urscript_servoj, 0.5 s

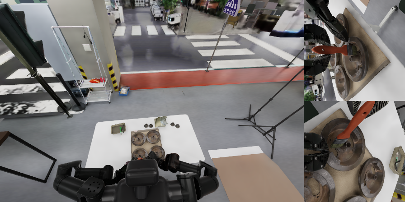R joints -23 -54 64 -130 -54 37 -24, 320 -18 52, 46 55 -70, 77 -64 0, 0. L joints -67 68 -118 -148 -115 -11 -51, 288 56 139, 62 -47 -63, 63 78 4, 22. Camera -67 -39 1278, 69 -4 -73, -5 -100 0
servoj([-0.4040, -0.9433, 1.1237, -2.2714, -0.9374, 0.6499, -0.4149]) # right
rq_move(255) # right
servoj([-1.1776, 1.1952, -2.0644, -2.5787, -2.0038, -0.1975, -0.8920]) # left
rq_move(196) # left

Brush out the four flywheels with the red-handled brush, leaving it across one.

servoj([-0.4047, -0.9419, 1.1254, -2.2708, -0.9436, 0.6603, -0.4165]) # right
servoj([-1.2035, 1.3099, -2.0820, -2.6544, -2.0178, -0.2332, -0.8437]) # left
rq_move(255) # left
